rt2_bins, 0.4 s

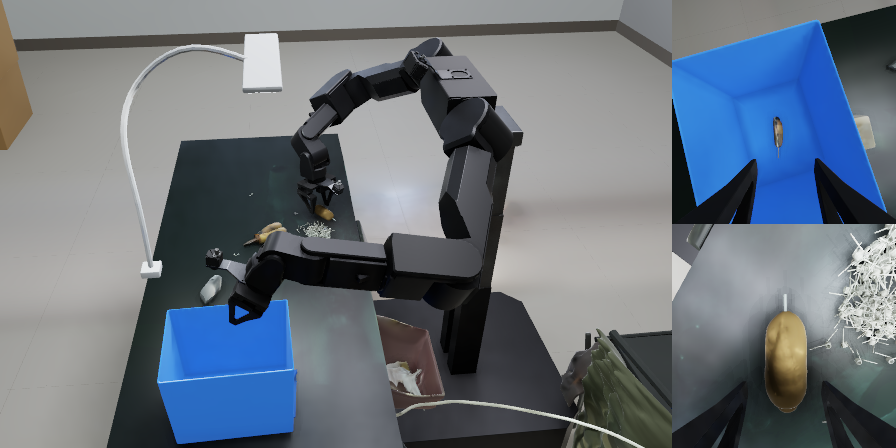R 314 -210 29, -6 7 -100, 78 63 -1, 59. L 523 477 245, 49 -13 -86, -25 -97 1, 45. Camera 432 1384 1056, -9 -82 -56, -99 11 0

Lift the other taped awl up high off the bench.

0 129 130 120 129 127 127 102 128 128 128 128 128 128 140
